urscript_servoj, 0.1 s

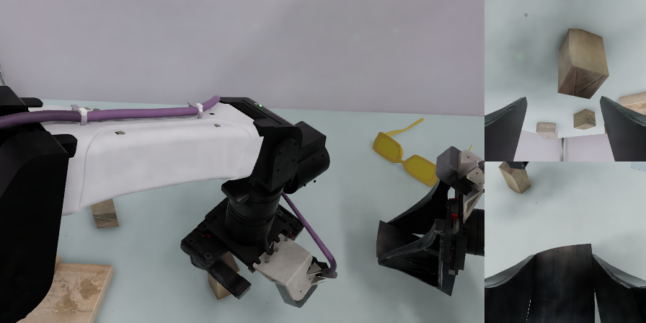R joints -6 95 41 6 -69 -45, 338 -189 97, 33 91 -26, 94 -35 -1, 61. L joints -46 126 103 -67 -10 82, 339 50 71, 13 11 -99, -79 61 -4, 84. Camera -34 7 565, 75 3 -67, 5 -100 1
servoj([-0.1082, 1.6617, 0.7229, 0.1114, -1.2104, -0.7782]) # right
rq_move(77) # right
servoj([-0.8066, 2.1974, 1.7978, -1.1665, -0.1718, 1.4258]) # left
rq_move(9) # left

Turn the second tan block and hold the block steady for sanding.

rq_move(129) # right
servoj([-0.8604, 2.1525, 1.6585, -1.0715, -0.2745, 1.6365]) # left
rq_move(14) # left
